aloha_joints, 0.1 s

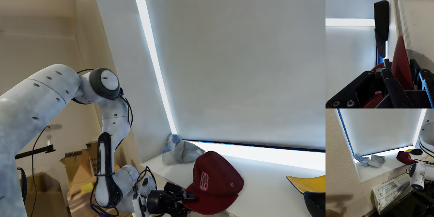R joints 3 49 5 -136 -99 86 92, 414 -202 12, 28 -96 0, 0 0 -100, 33. Camera 43 -472 340, 78 62 2, 61 -76 -25
[0.045, 0.848, 0.096, -2.378, -1.734, 1.504, 1.600, 0.37]

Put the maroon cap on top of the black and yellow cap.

[0.043, 0.854, 0.094, -2.371, -1.738, 1.506, 1.601, 0.00]
